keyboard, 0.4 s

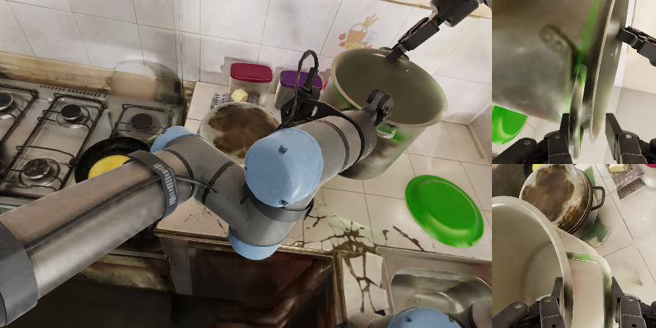R 393 362 593, -54 82 -17, 39 42 82, 42. L 283 347 354, 71 34 62, 15 -93 33, 34. Camera 751, 11 81 57, 99 -13 0

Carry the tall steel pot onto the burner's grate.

R> a11 r8 w5 e1 x40 L> a17 r7 w8 e1
